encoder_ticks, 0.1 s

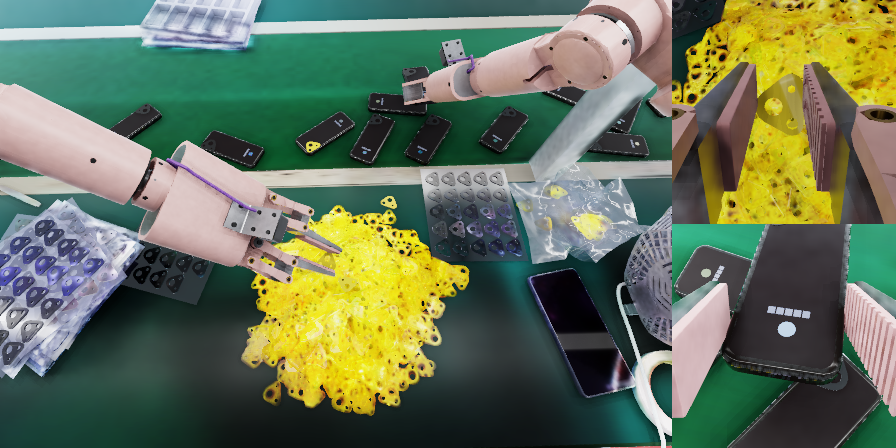R joints -43 56 54 -81 35 63 31, 650 -287 78, 68 13 -72, 21 -98 2, 49. L joints -134 -105 143 -85 -44 70 31, 334 -114 123, -8 -68 -73, -93 30 -19, 20. Camera 195 -128 497, 44 0 -90, -3 -100 -1
1558,2689,2667,1121,2447,2763,2395,49,525,857,3677,1076,1547,2839,2404,20

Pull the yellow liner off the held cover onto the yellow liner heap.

1569,2740,2663,1246,2311,2715,2527,34,525,857,3677,1076,1547,2839,2404,17
